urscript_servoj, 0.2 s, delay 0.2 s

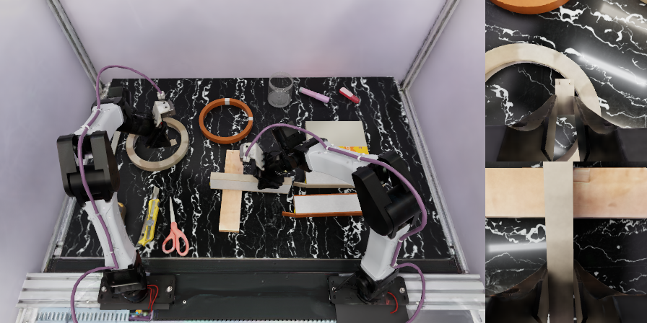R joints 32 106 66 -22 -36 -46, 300 -25 54, 2 70 -72, 100 -4 -1, 22. L joints 8 120 92 -48 47 67, 442 267 73, 26 -70 -67, -91 -40 7, 20. Camera -174 7 949, 52 2 -85, 1 -100 -2
servoj([0.5499, 1.8420, 1.1452, -0.3926, -0.6273, -0.8115]) # right
rq_move(191) # right
servoj([0.1318, 2.1012, 1.5993, -0.8382, 0.8149, 1.1635]) # left
rq_move(196) # left

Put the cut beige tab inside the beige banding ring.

rq_move(255) # right
servoj([0.1792, 2.1637, 1.6225, -0.6678, 0.8021, 1.0591]) # left
rq_move(255) # left
